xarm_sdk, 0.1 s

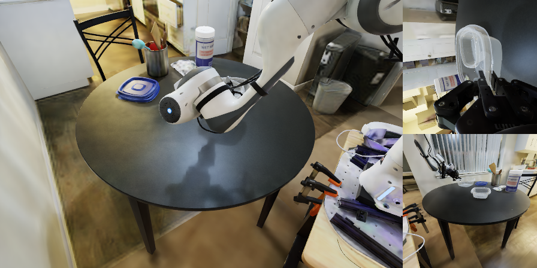R 631 67 137, 17 -88 -44, -7 44 -90, 15. Camera 242 696 641, 42 -60 -69, -80 -60 3
arm.set_servo_cartesian([631.1, 67.2, 136.6, -116.2, 1.0, -169.4])
arm.set_gripper_position(143)

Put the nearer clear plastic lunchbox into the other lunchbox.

arm.set_servo_cartesian([623.3, 13.1, 148.0, -115.3, 0.0, -163.2])
arm.set_gripper_position(2)
